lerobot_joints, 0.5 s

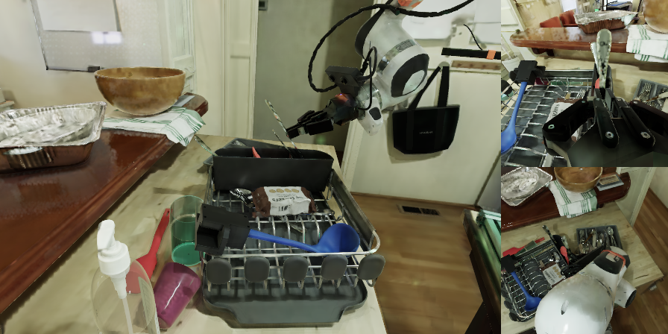R joints 4 11 -27 -139 105 121 41, 581 -57 212, 73 57 -39, 57 -81 -11, 12. Camera 396 604 454, 36 -82 -45, -91 -42 4
{"j1.pos": 4.3, "j2.pos": 11.5, "j3.pos": -26.9, "j4.pos": -138.6, "j5.pos": 105.1, "j6.pos": 120.6, "j7.pos": 41.0, "grip.pos": 14}

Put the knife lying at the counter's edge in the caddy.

{"j1.pos": 3.3, "j2.pos": 13.3, "j3.pos": -27.3, "j4.pos": -138.9, "j5.pos": 106.8, "j6.pos": 117.3, "j7.pos": 37.2, "grip.pos": 3}
